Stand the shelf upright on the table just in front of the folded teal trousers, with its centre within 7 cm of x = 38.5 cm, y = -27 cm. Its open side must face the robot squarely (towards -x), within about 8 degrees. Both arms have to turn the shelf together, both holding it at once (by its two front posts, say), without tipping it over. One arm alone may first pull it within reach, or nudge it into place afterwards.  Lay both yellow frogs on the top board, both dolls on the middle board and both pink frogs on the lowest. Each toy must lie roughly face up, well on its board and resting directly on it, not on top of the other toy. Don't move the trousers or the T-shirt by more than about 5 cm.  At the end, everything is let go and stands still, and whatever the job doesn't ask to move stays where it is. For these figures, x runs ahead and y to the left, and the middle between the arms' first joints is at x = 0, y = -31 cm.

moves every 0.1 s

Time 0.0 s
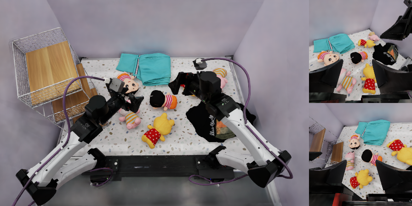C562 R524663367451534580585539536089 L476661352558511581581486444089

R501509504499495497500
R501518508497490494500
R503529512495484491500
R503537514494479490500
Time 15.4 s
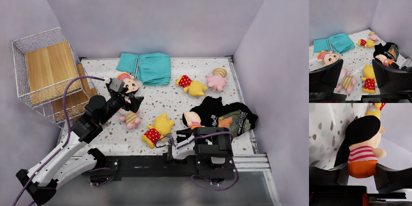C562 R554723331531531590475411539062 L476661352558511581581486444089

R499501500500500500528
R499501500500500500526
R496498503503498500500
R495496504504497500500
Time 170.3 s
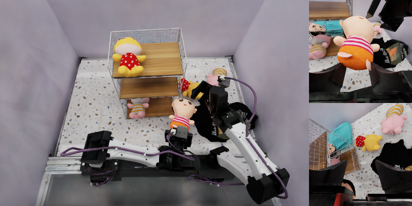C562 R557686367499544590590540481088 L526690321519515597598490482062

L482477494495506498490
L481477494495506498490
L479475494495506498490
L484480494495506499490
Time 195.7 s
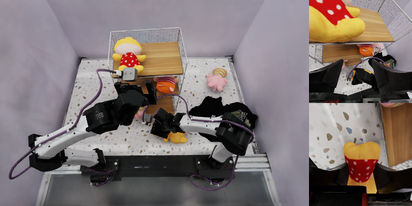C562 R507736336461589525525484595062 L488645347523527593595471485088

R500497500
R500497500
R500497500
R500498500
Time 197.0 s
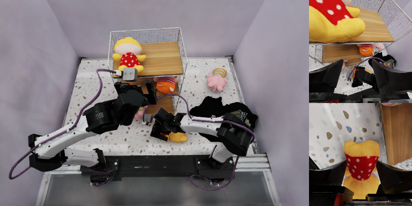C562 R508736336462589525525484595088 L488645347523527593595471485088

R498499501
R498499501
R500486498
R502472496
R505452492
R506437489
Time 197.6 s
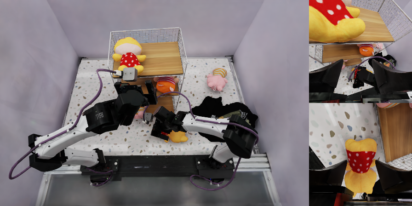C562 R509728335461589526525483595088 L488645347523527593595471485088

R506453489
R507476490
R509500491497501495500
R508508493497501495500
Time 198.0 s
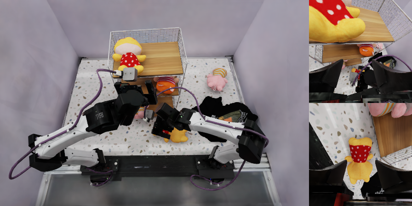C562 R509717333459588526524483596088 L488645347523527593595471485088

R504506496498501497500
R501505498
R501504499
R500504500
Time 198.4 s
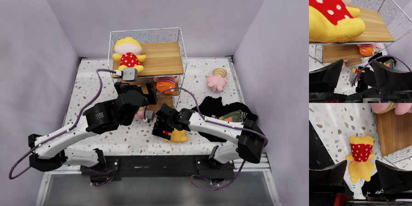C562 R510718332461589525524484596088 L488645347523527593595471485088

R500502500
hold
hold
hold
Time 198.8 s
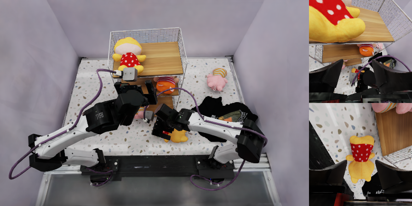C562 R510719332461589525524484596088 L488645347523527593595471485088

hold
R510489503500502502500
R519478504500504504500
R530468503500506505500
R535461501500506507500
R532466497499504507500
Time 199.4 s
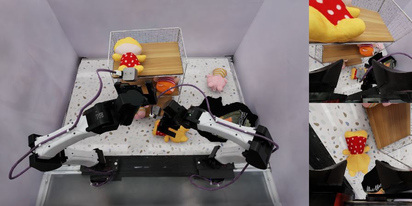C562 R518710334460586530532483593088 L488645347523527593595471485088

R532470492498502506500 L503508499499504502500
R532472489498502506500 L506516497499509504500
R530473488498501506500 L508521496499512505500
R530470486500501507500 L509529494500516507500
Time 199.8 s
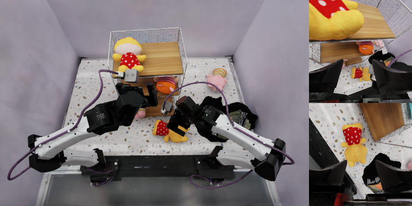C562 R528702333457584532539485591088 L489649347527529592594473481088

R530469485501502506500 L512530493501519507500
R528470485502501506500 L513528492502520507500
R518478488501500504500 L516530491503523508500
R509488492500498503500 L518533490505526508500
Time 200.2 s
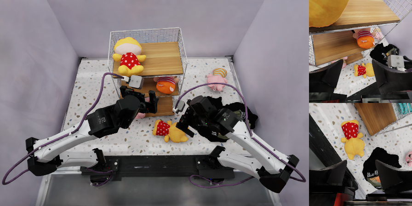C562 R536694330454580537545485588088 L491659345539531587592480466088

R501496495499497501500 L518537489506528510500
R499498497499497501500 L519536488508530510500
R497497498499497501500 L520532488510531509500
R498497499500497502500 L520530488512531509500
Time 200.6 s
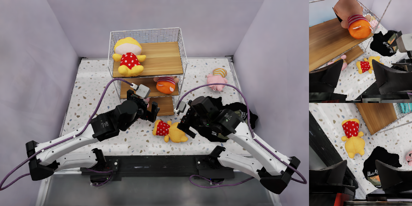C562 R537694329454581536544485589088 L494672343555534577583492445088

R497496499500497502500 L519530488513531509500
R498496500 L518528488514531508500
R498497501 L517528488514530508500
R499498501 L516527488515531508500
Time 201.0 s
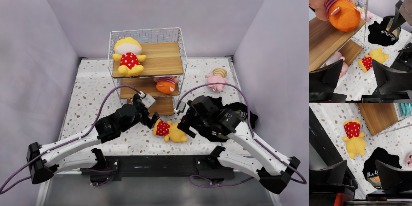C562 R536694329452581535542486590088 L496683341568535564567505426088

L515527488515531507500
L514527488516531506500
L513530487516531506500
L513531485516532506500
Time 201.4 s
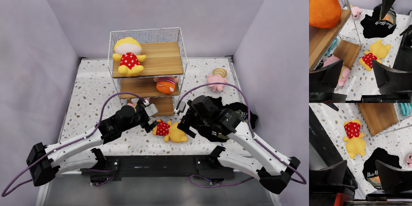C562 R536693329452580535542486590088 L498693339579535550546519413088

L512532485515533505500
L510532484515533504500
L509532483514534502500
L508532480514535501500
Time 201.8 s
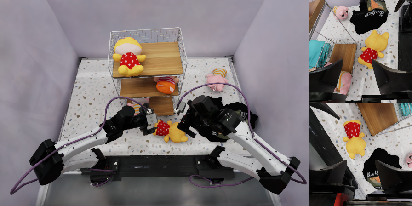C562 R536693329452580535542486590088 L499704338587537532522530407088

L506531479513534499500
L505528478512533497500
L504521478510528496500
L506515481509524495500
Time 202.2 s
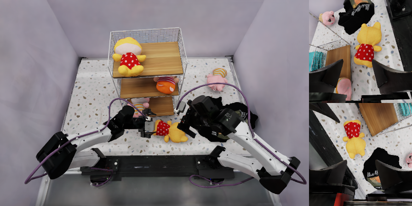C562 R536693329452580535542486590088 L500714335592537514499537407088

L506512483507520494500
L505512485505517495500
L503513486503514496500
L502510487503512496500
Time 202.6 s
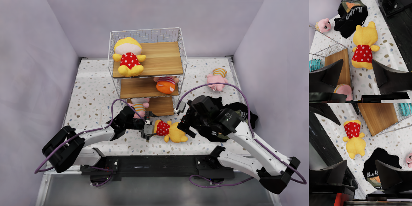C562 R536693329452580535542486590088 L502717334594534505490541410088

L501509487502511496500
L500511488501510497500
L500512488501510497500
L499510487500509498500
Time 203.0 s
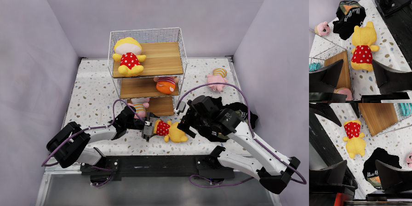C562 R536693329452580535542486590088 L502719334594533501486543411088

L498507487500508498500
L498504487500507498500
L497504488500506498500
L497505488499505499500
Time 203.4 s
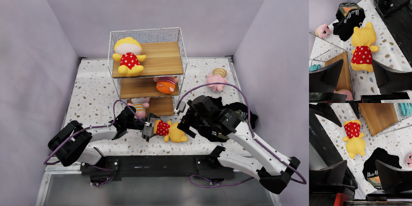C562 R536693329452580535542486590088 L503719334595532500485545412088

L496506488498505500500
L497505490498504500500
L498503494499503500500
L499502496
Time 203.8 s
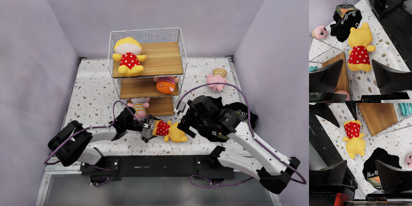C562 R536693329452580535542486590088 L502721331595531495482544412088

L499501498
hold
hold
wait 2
L507511504497499502500
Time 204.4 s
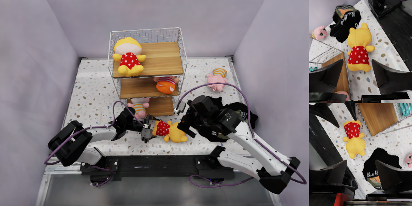C562 R536693329452580535542486590088 L502721331595531495481544412088

L514520509495499504500
L514519509496499503500
L519512513
L524500515503499497500
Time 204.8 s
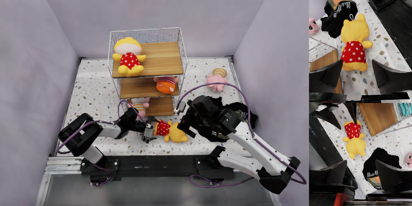C562 R536693329452580535542486590088 L503730331593535493479538410088

L525504513503499498500
L523506512
L518507509
L516505508
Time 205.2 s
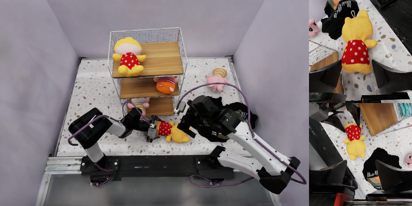C562 R536693329452580535542486590088 L508733334593535493478540411088

L515504507
L514501507
L515497509501498498500
L516497509501498498500
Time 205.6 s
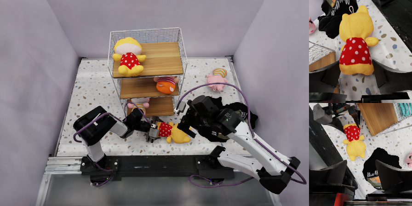C562 R536693329452580535542486590088 L508736334593536492478538410088

L515498509501498498500
L514499508
L511500507
L510500506501497500460
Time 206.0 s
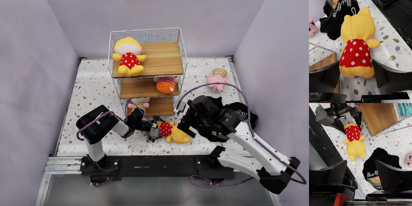C562 R536693329452580535542486590088 L510736335594533492479539410084

L509500506501497501460
L509499506501498501460
L508498506500498500460
L508498506500498500460
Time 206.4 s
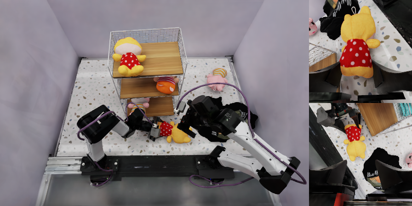C562 R536693329452580535542486590088 L511736335594534493479539410077

L507498505500498500460
L505498504
L502499502
hold
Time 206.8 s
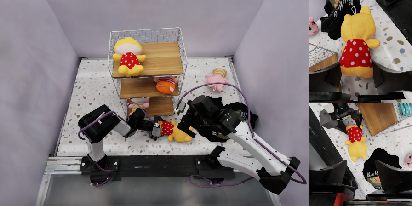C562 R536693329452580535542486590088 L512736336594534495481539410077

hold
hold
hold
R501491502501501500500 L500487500
R501481505 L501474500
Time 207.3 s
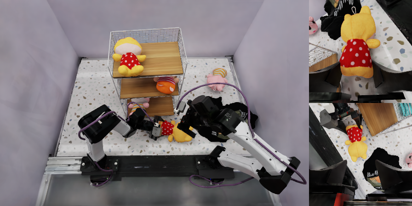C562 R536693329452580535542486590088 L512736336594534495481539410077

R503468507503501501500 L501462496496500500490
R503457509504502502500 L503451493492499499490
R504466504504501502500 L505458487485497499490
R504481499 L504472482478496500490
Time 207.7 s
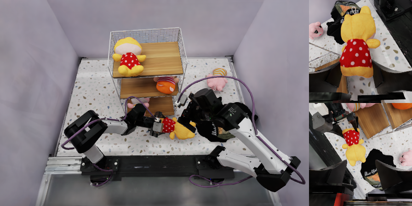C562 R536684333451578539544484588088 L514723335594533494483533407077

R505492495 L502488478472495502490
R504494496 L502493479470494503490
R503493497 L504489481471493501490
R502493497 L505484483472493500490
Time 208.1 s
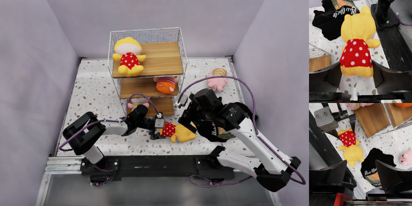C562 R537684332452579538544485588088 L514724329593535491489503401077

R502493498 L506482485473492499490
R501494499 L506481486473492498490
R501496499 L506480486473492498490
L506479487474492498490
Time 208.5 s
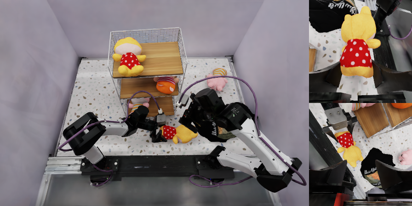C562 R537683331451578538544484588088 L515724324593536489498474403077

L506479488474492497490
L506478488475492497490
L506478489475493497490
L505479488475493497490
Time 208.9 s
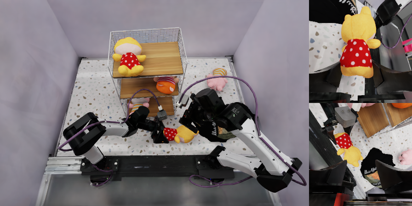C562 R537683331451579538544484588088 L515722321593535488508449415077

L504479488475493497490
L503479488475493497490
L502481487474494498490
L501482487474494498490
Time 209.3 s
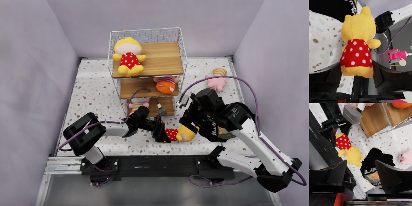C562 R537683331451579538544484588088 L517719319594533488517428432077

L499483486473494499490
L498483485473495499490
L497485484473495499490
L496485483473496499490
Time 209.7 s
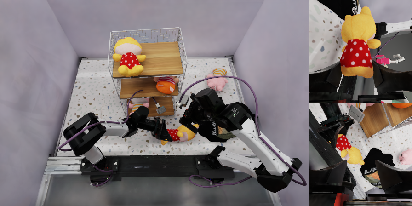C562 R537683331451579538544484588088 L517717317594531489523414456077

L495485482472496499490
L495484483472496499490
L495484483472497499490
L494484483472497499490
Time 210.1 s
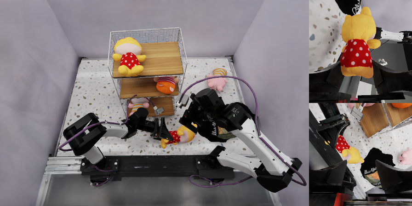C562 R537683331451579538544484588088 L517715315594530487528405484077

L494483483473498499490
L493484483472498499490
L493484483472498499490
L493484483473498499490
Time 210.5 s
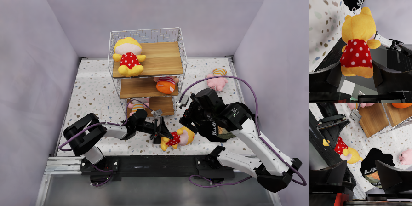C562 R537683331451579538544484588088 L517713313595529485531406513077

L493485483473499499490
L493486483473499499490
L493488484473500500490
L493492484473501500490
